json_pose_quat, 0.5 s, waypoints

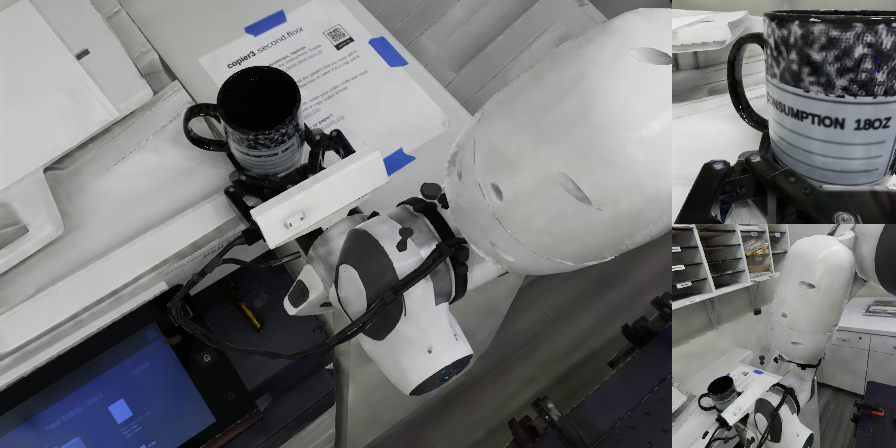R 628 164 70, 98 -13 -12, -13 -99 4, 83. Camera 194 413 780, 37 -30 -88, -63 -77 0
{"arm": {"position": [0.628, 0.164, 0.070], "rotation": [0.058, 0.748, -0.035, 0.660], "gripper": 0.083}}

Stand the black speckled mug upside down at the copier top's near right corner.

{"arm": {"position": [0.623, 0.153, 0.091], "rotation": [0.046, 0.745, -0.051, 0.663], "gripper": 0.043}}
